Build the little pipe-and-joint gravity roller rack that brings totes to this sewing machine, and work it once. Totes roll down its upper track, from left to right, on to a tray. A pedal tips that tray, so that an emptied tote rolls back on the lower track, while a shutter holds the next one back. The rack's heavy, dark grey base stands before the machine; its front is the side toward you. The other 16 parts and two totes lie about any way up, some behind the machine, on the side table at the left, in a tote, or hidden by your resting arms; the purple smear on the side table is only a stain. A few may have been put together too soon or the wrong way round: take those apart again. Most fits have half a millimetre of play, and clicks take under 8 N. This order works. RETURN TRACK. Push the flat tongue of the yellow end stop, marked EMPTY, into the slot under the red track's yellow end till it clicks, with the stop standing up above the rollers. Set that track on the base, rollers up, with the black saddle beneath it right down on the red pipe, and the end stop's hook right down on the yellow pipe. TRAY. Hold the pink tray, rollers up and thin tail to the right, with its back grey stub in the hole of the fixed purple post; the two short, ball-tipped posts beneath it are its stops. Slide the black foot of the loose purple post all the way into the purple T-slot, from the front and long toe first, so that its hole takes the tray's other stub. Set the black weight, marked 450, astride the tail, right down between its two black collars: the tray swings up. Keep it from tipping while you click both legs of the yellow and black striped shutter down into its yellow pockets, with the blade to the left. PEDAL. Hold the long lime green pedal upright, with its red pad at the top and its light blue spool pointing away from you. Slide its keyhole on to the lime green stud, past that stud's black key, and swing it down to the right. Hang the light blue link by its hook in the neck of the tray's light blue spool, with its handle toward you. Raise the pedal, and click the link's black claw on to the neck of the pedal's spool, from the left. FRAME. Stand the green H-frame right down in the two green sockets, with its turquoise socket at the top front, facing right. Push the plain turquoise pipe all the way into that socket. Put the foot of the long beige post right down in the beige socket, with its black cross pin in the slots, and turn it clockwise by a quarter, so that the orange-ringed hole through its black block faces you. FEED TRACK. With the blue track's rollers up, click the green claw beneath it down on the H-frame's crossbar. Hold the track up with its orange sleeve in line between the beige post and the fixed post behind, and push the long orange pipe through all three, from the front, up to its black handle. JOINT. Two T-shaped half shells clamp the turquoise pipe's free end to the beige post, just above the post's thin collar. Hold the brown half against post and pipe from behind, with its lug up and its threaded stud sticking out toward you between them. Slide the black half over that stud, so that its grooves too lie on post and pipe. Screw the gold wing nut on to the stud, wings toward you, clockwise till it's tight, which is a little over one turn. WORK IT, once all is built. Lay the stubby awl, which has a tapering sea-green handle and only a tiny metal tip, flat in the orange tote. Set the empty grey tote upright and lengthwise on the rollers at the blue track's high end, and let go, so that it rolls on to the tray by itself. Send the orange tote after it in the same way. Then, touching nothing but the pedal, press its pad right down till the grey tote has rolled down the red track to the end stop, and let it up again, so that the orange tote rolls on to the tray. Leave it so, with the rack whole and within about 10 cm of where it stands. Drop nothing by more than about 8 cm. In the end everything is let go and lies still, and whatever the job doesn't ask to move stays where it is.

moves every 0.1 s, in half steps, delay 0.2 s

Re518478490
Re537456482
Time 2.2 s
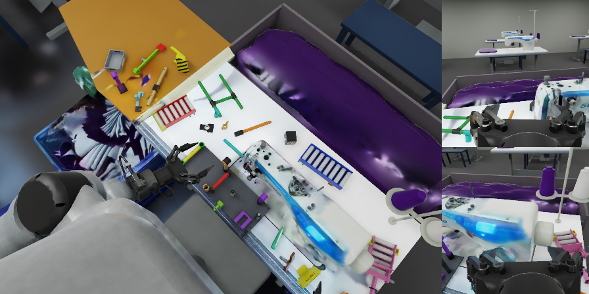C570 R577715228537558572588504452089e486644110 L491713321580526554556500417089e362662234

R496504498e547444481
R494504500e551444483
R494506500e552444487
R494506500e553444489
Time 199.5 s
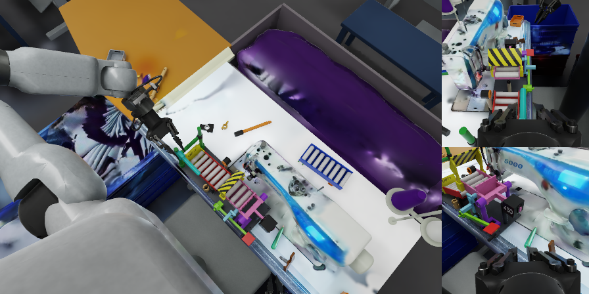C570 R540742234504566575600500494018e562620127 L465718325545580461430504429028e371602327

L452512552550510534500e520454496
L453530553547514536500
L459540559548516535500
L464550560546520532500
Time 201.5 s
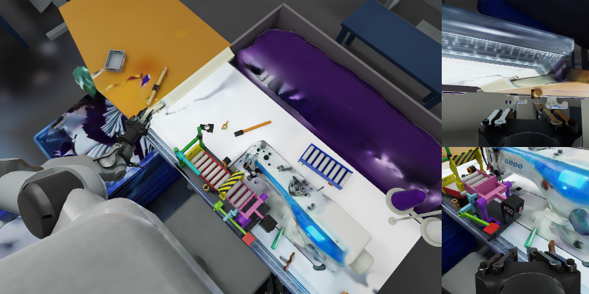C570 R540742234504566575600500494018e562620127 L423765391534524591406501534028e362676286

hold
L499504498
L497504500
hold
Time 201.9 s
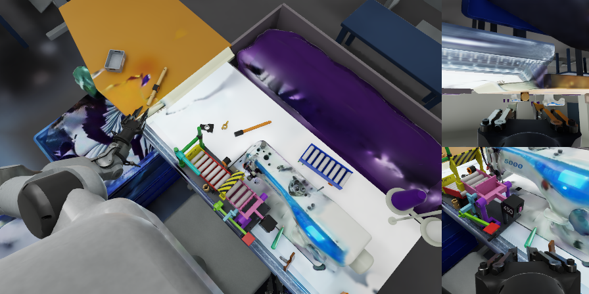C570 R540742234504566575600500494018e562620127 L423766391533524591406501534028e364678284

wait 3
L505504515500500500510
L508508528500500500510
L511508535500500500507e524532485
L511512535e529540475
L504506536
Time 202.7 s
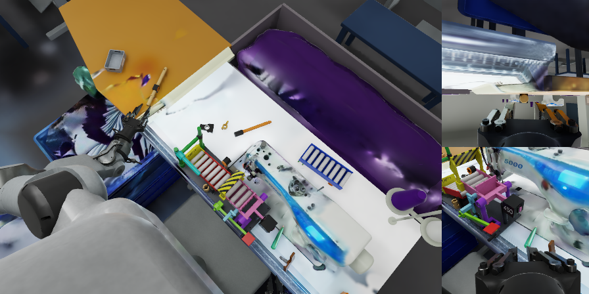C570 R540742234504566575600500494018e562620127 L425767396534525591406501535037e366681284

L506504534
L508506525e524528488
L507506518e526528478
L498502513
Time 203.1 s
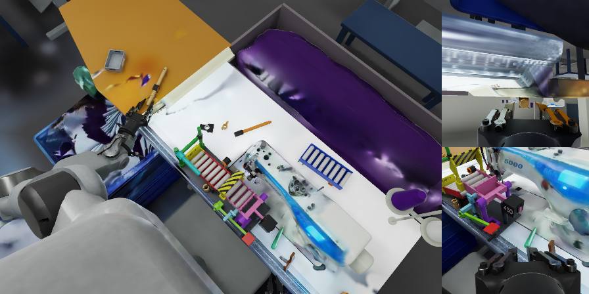C570 R540742234504566575600500494018e562620127 L427769402533525591406501534037e371687281

L499498511
L501500504
Le508510488
Le507508486
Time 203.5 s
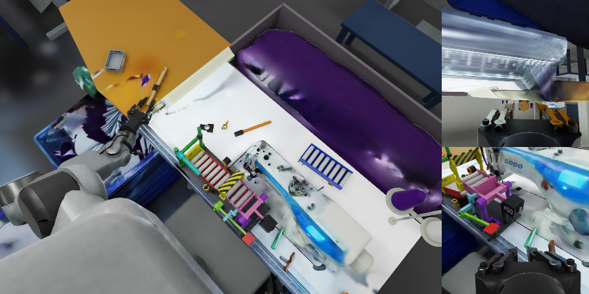C570 R540742234504566575600500494018e562620127 L427769404533524591406502533037e373689280

hold
hold
hold
L500500500501500502462
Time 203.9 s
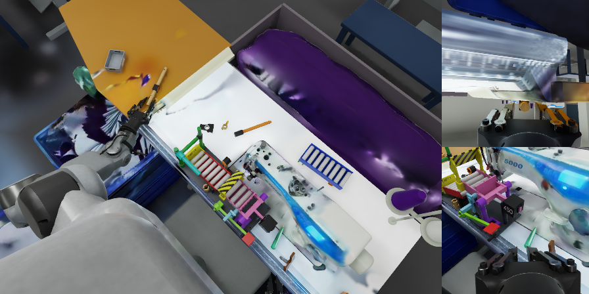C570 R540742234504566575600500494018e562620127 L427769404533524591406502533037e374690278

L500502500501500502462
L500502500500500500475
L500500500500500500487
L500500500500500500487
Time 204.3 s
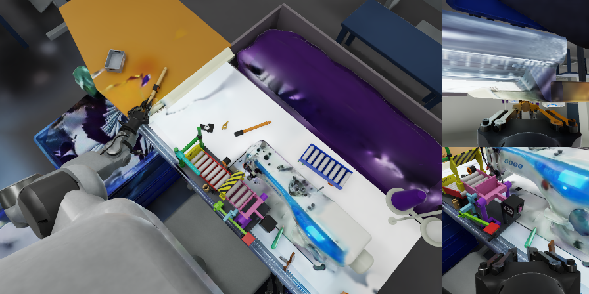C570 R540742234504566575600500494018e562620127 L427769404533524591406501534013e374690278

L500500500500500500487
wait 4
L502482499
L502464499
L519430497492500494490
L537404494482498489490e457456474
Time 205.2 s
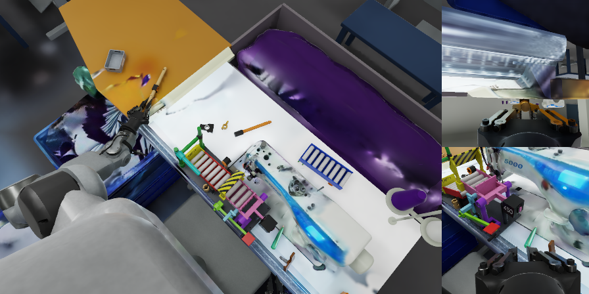C570 R540742234504566575600500494018e562620127 L427767403533525591406501533014e371688277

L565382484479496484490e458454473
L574376476474492482490
L579374466473494484490
L574368466476494484490
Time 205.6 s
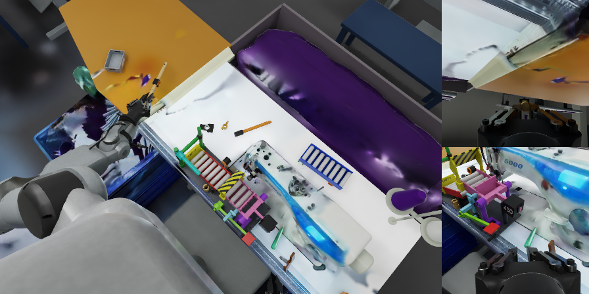C570 R540742234504566575600500494018e562620127 L436746399529541586404517525014e363679273

L567372458473498484490
L563372454469500482490
L558374445467506483490
L556378436464512483490e485478523
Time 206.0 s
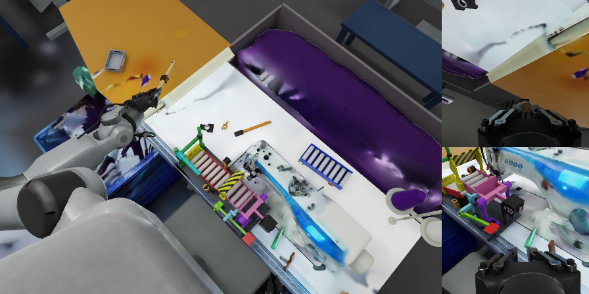C570 R540742234504566575600500494018e562620127 L447724390533559574407533515014e359673273

L551390427460520490490e479462547
L551398422458526494490
L555416416462532501490
L558430411463536506490e478404613
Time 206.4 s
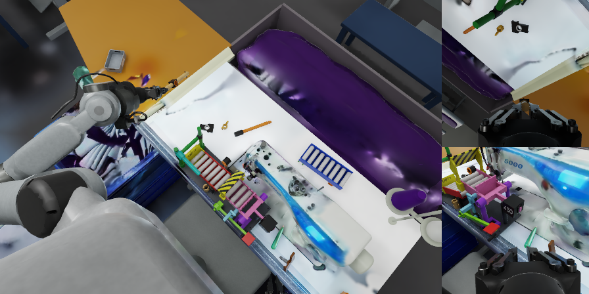C570 R540742234504566575600500494018e562620127 L457707374545575549411544514014e357666282

L563446407466538513490e490384633
L563460407470540520490
L568474405474540525490
L571482408479540528490
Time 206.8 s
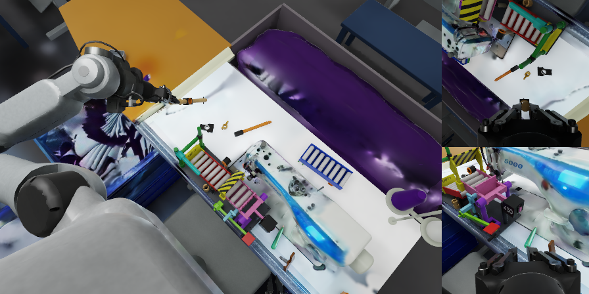C570 R540742234504566575600500494018e562620127 L473696350546588509414542529014e360645310

L570496400480540533490
L566508399483540536490
L552530398487542540490
L542546398490542540490
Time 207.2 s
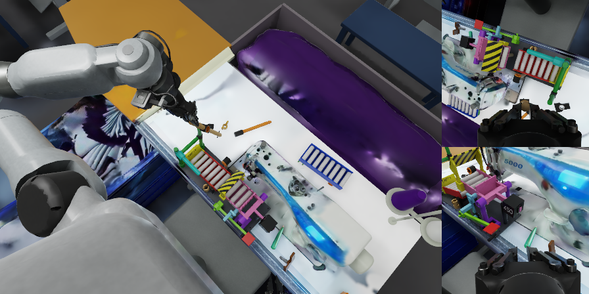C570 R540742234504566575600500494018e562620127 L486694331527596488417529547014e378626336

L514570406493536541490
L491586418497528539490
L471584441499518533490
L462574462501512526490e594486512
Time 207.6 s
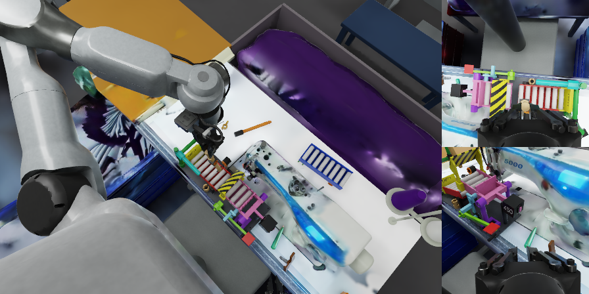C570 R540742234504566575600500494018e562620127 L490709311492598480427508568014e413609353

L473542484500504516490e551486504
L487514498501500507490
L500502503
hold
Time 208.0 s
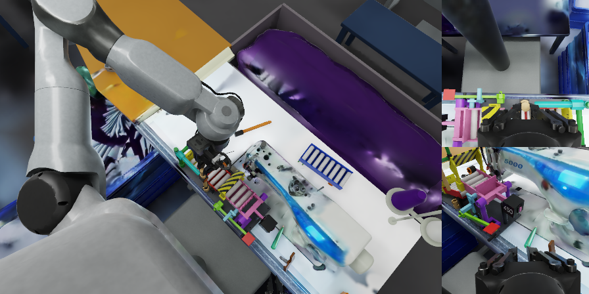C570 R540742234504566575600500494018e562620127 L486716307483597481429501570014e425607356

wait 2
L496508501
L497512500
L496512498502502499490
L497514497
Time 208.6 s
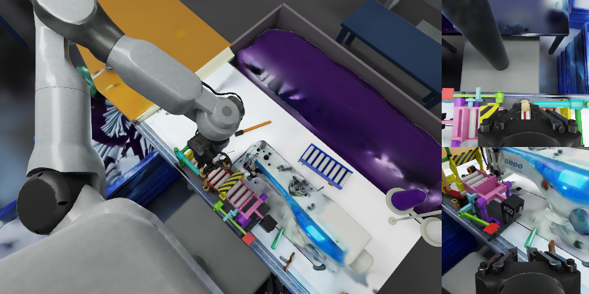C570 R540742234504566575600500494018e562620127 L486717308483597481429501570014e426608356

L495514494
L495512497e510494499
L499512498e510492499
L500514500
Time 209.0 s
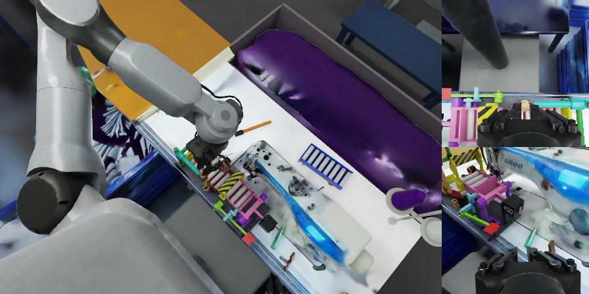C570 R540742234504566575600500494018e562620127 L485720307483597481429501571014e426608356

L500514500
L499514498
L500514500
L500514500
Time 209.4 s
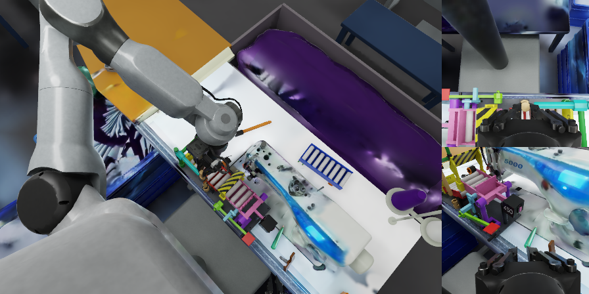C570 R540742234504566575600500494018e562620127 L485722307483597482429501571014e428608356

L501514502
L501514502
L501512502
L500508500
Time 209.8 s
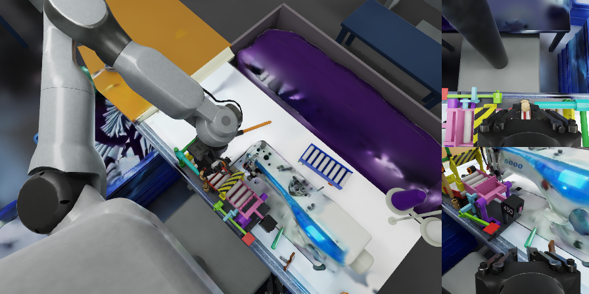C570 R540742234504566575600500494018e562620127 L485725307483597482429501571014e429609356

hold
hold
hold
hold
